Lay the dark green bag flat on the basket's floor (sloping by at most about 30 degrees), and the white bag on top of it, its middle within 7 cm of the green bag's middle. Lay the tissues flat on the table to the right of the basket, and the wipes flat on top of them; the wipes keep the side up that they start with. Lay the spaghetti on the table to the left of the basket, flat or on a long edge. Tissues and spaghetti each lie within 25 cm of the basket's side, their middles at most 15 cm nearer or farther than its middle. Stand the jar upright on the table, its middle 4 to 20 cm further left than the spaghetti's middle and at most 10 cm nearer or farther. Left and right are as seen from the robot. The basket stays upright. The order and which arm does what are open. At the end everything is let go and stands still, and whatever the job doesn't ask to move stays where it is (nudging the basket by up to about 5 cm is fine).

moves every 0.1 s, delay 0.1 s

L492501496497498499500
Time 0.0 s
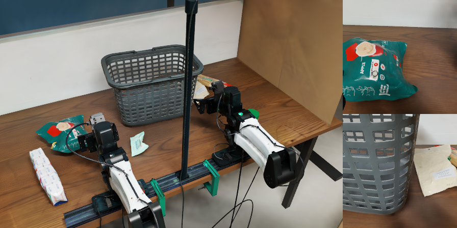C539 R527699527451518585587503550110 L416702469452522585587501549110

L484502493493496498500
L469502486488493496500
L460494482486494496500
L449487477486497496500
L444485476486502496500
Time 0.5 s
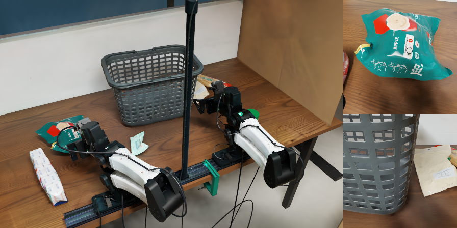C539 R527699527451518585587503550110 L402710461442543569577501564110

L442487475490508496500
L442487476493512498500
L448487480497514502500
L454486484499515504500
L465485489501513506500
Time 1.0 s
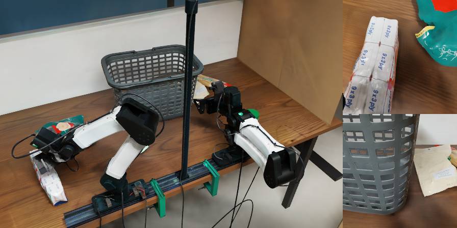C539 R527699527451518585587503550110 L379714445451564559574495567110

L471484492502511507500
L482484498502509508500
L488483501502507507500
L492484503502505507500
L491484502502503506500
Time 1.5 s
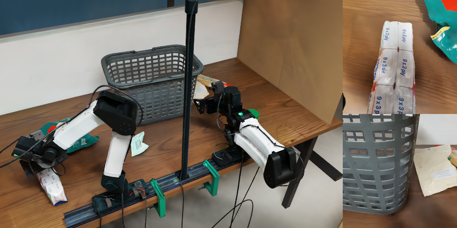C539 R527699527451518585587503550110 L373714442456563564580496560110

L491485501502502505500
L491485501502502505500
L493488501502502504500
L496493501
L498497501
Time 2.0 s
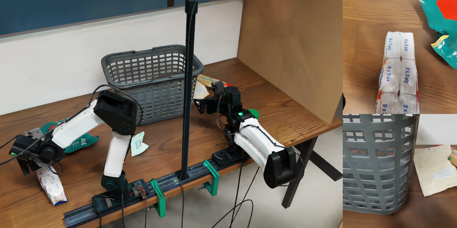C539 R527699527451518585587503550110 L371711442455560566581498558110

hold
hold
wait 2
L502508493496500497500
L505516486492500495500
L505523484488500494500
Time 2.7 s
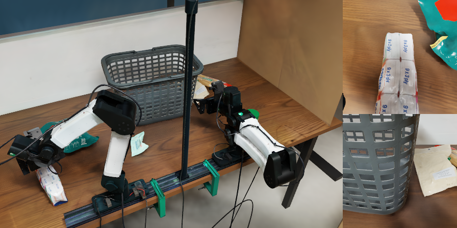C539 R527699527451518585587503550110 L371711442456562566582496558110

L503526484486500494500
L500527489485500494500
L498528494484500494500
L498530497483500493500
L498531500483500492500
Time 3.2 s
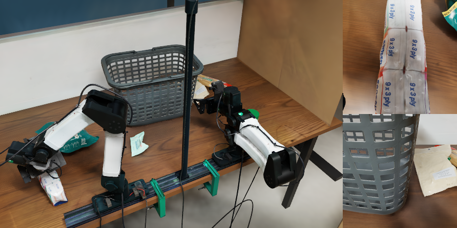C539 R527699527451518585587503550110 L372721438464574556582496558110

L497532499482499491500
L497532499482498491500
L497528498484497492500
L498525497485497493500
L498516497489497496500
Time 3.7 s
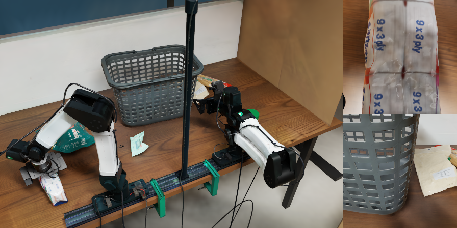C539 R527699527451518585587503550110 L372732439475587542583497556110

L499509497493497498500
L500504497495498499500
L500503498497498500500
L500503499497498500500
L502503499497499499500
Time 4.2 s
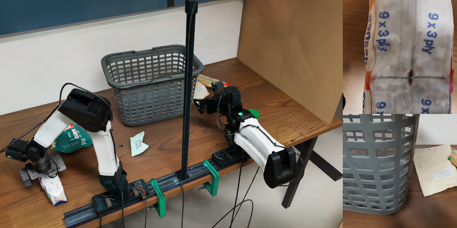C539 R527699527451518585587503550110 L371734438476590537582498557110

L502503499
L501502499
L501502500
L501502500
hold
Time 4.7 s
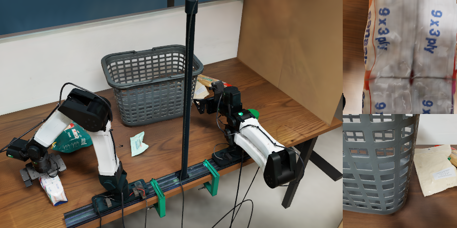C539 R527699527451518585587503550110 L371735438476591534582499558110

hold
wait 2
L501500500501500500460
L501500500501500500460
L501500500501500500460
L501500500500500500460
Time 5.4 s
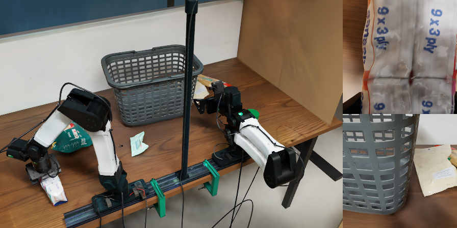C539 R527699527451518585587503550110 L371735438477591534582499558064

L501500500500500500460
L501500500500500500460
L501500500500500500460
L501500500500500500460
R505502505497500497500 L501489500
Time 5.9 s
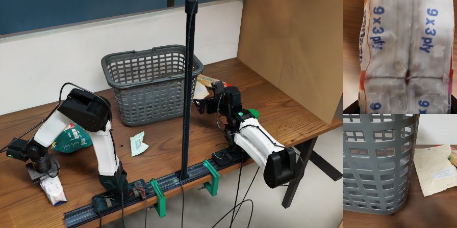C539 R527699527451518585587503550110 L371735438477591534582499558058

R509503510495500493500 L501477500
R516504518491497489500 L499463500
R518497523490493486500 L492451501501500504490
R519495530490487487500 L485443502501500508490
R516496535491481488500 L484441502501500509490
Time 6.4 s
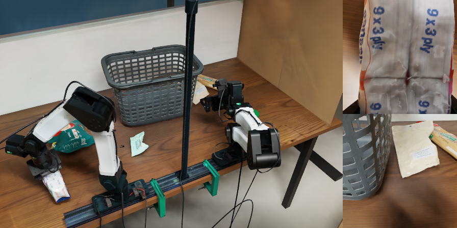C539 R538706536461542582591500542110 L374726438483592534582494558058

R513497543492476491500 L487446501501499507490
R511496550495474493500 L487452499501497507490
R509496563497473494500 L489453498501496506490
R509499570497474495500 L491453497501495506490
R507499579499477495500 L497455501501498506490
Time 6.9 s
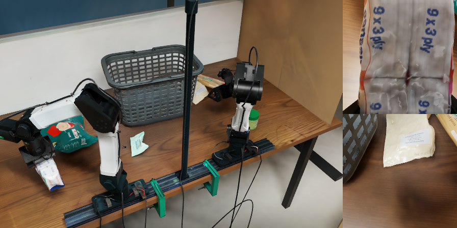C539 R546711555451561562580504560110 L373712438481592534581495559058

R506501582499479495500 L502459504501501507490
R504504584500482495500 L517465512501509506490
R502506585500484496500 L528469519501516506490
R497507580501486496500 L546475529501528506490
R496508575502488496500 L558481534502536507490
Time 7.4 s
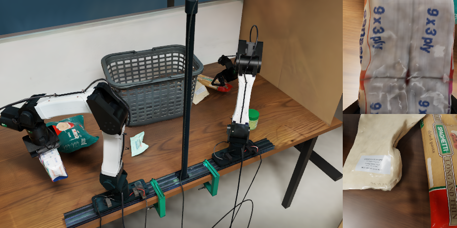C539 R551715589444570544567507574110 L380702441484592534585495553058

R496508563503491496500 L570492534503541505490
R497508553503494496500 L577502532503544502490
R496508537502496497500 L580508528503545501490
R496507527502497497500 L582509527503546501490
R495506515501497499500 L584509525504545501490
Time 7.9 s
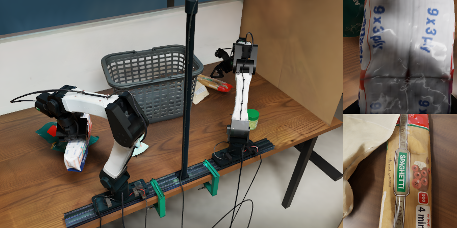C539 R551718612444572540561503579110 L408701454501592540600499500058

R495505508 L585509524503543500490
R494505504 L585508524502537498490
R494505503 L581507527501531498490
R494505503 L578507529500520498490
R494505501 L576509528498512498490
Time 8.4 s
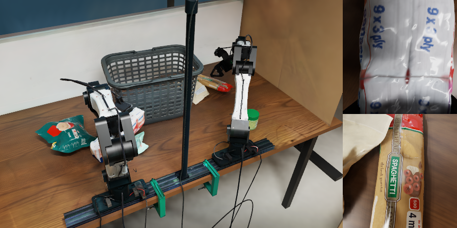C539 R551718614444573540560502580110 L444704467524590535580502440058

R495503500 L574513528496502498490
R497500500 L571515528495496499490
L566516530496489500490
L562513534499484500490
L551511535502479500490
